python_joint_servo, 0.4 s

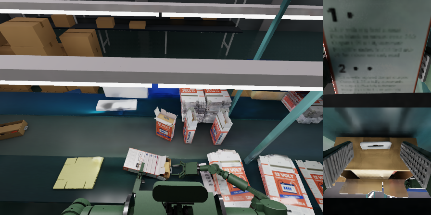R joints 125 -67 24 81 90 -35 -59, 393 -52 48, 12 85 -52, -99 14 0, 67. L joints -45 -124 101 -88 37 -39 109, 409 201 99, 99 -16 -1, 3 24 -97, 68. Camera -75 57 1292, 69 0 -72, 1 -100 1
right.servo_j([2.182, -1.169, 0.414, 1.420, 1.564, -0.609, -1.028])
right.gripper.move(0.067)
left.servo_j([-0.788, -2.168, 1.762, -1.540, 0.641, -0.678, 1.894])
left.gripper.move(0.068)

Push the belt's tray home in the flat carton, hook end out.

right.servo_j([2.186, -1.215, 0.405, 1.354, 1.588, -0.602, -1.076])
right.gripper.move(0.069)
left.gripper.move(0.057)
